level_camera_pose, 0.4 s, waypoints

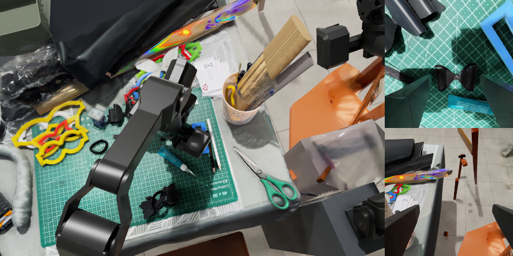R 273 502 362, -26 64 72, 94 -1 35, 86. L -52 759 229, 0 100 1, 85 1 -52, 57. Camera 778, 0 95 31, 100 0 0
R568626341474564572594499535086 L487690307500600501585501448057

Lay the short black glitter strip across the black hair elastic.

L482677310501600501596500474045
